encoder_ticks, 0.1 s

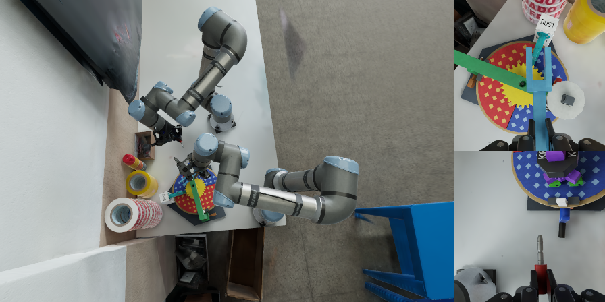R joints -65 -70 -119 -91 112 -63, 279 -210 246, -31 27 -91, 94 -2 -33, 13. L joints -126 -69 -107 -83 99 -51, 257 7 357, 25 2 -97, 26 -97 4, 13. Camera 219 244 1429, -11 -24 -96, -91 42 0
1310,1256,689,1007,3325,1330,13,611,1266,830,1098,3178,1471,13

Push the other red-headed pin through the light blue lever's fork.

1326,1243,721,985,3345,1358,0,596,1268,824,1110,3180,1504,0
